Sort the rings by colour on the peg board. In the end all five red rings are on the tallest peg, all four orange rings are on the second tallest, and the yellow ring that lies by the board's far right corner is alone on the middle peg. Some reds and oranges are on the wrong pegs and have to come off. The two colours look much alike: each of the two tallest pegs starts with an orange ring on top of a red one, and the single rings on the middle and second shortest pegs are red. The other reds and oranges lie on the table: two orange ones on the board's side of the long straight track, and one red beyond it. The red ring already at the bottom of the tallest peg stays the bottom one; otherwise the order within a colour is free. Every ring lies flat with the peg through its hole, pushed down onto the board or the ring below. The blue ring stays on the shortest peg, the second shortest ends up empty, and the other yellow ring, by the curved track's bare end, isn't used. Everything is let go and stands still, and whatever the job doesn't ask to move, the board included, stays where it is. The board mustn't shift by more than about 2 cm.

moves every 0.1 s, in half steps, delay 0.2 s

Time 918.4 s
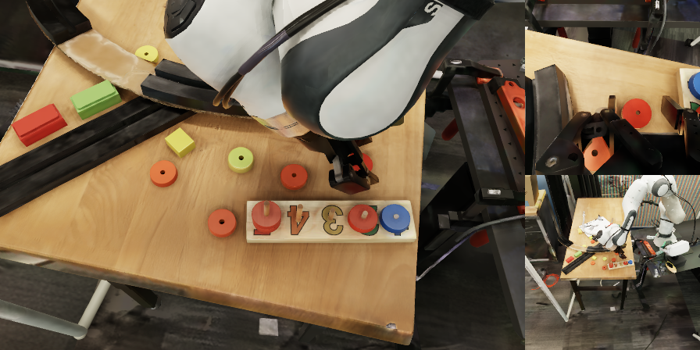C563 R534634323559581502504500400054e576491338

R500486502498502554500
R500484502498502556500
R501484504498502556500
R503486505500500555500
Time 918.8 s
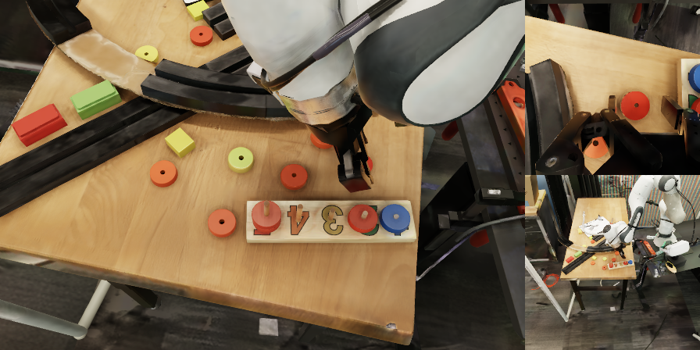C563 R532633323539592501502500400054e585484339

R501486506500500555500
R501488506500498555500
R501488506501498539500
R503490505501496524500
